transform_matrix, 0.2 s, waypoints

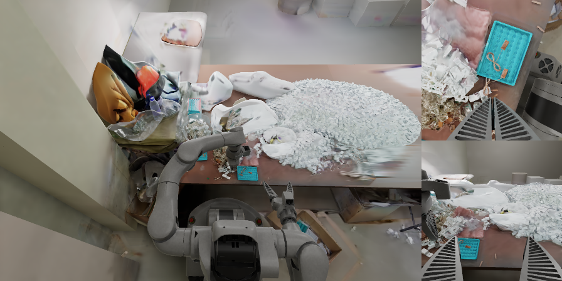R 349 -260 198, 92 0 -39, 0 -100 -1, 119. L 498 -38 69, -1 -2 -100, -95 -30 1, 1. Camera -131 50 1296, 57 3 -82, 2 -100 -3
right matrix: 0.386 -0.003 0.922 0.349 -0.006 -1.000 -0.001 -0.260 0.922 -0.006 -0.386 0.198; gripper: 0.119
left matrix: 0.300 -0.954 -0.008 0.498 -0.954 -0.300 -0.016 -0.038 0.012 0.012 -1.000 0.069; gripper: 0.001

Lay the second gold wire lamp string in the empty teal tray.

left matrix: 0.335 -0.942 0.012 0.505 -0.942 -0.336 -0.016 -0.042 0.019 -0.006 -1.000 0.075
